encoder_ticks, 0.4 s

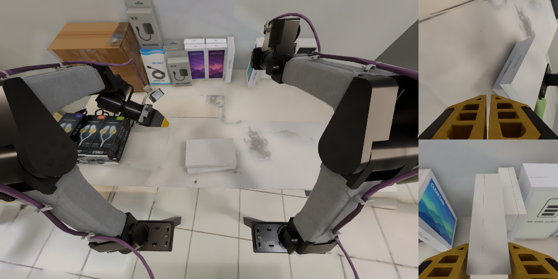R joints 6 122 95 -1 6 4, 615 -188 173, 89 -2 -46, -3 -100 -1, 28. L joints 10 117 88 -78 49 46, 347 167 109, -5 -78 -62, -44 -54 72, 0. Camera 84 3 525, 43 2 -90, 1 -100 -2
2112,3437,3130,2038,2121,2094,28,2167,3381,3046,1166,2610,2570,0

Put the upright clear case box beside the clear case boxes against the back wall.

2109,3470,3126,2056,2113,2086,0,2167,3381,3046,1166,2610,2570,0
